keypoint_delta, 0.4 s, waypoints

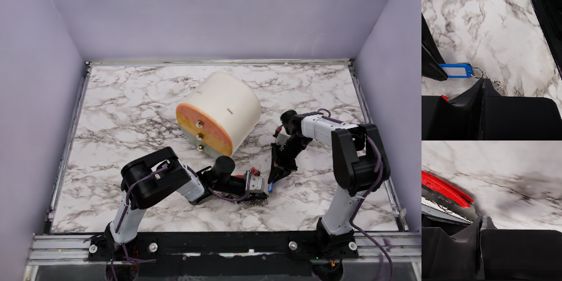R 202 935 382, -42 88 -24, 91 39 -15, 3. L 172 927 321, 96 24 -12, -14 5 -99, 4. Camera 965, 0 87 49, 100 0 0

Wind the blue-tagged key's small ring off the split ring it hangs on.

R500503502503501502495498504 L502499501501495505500495496
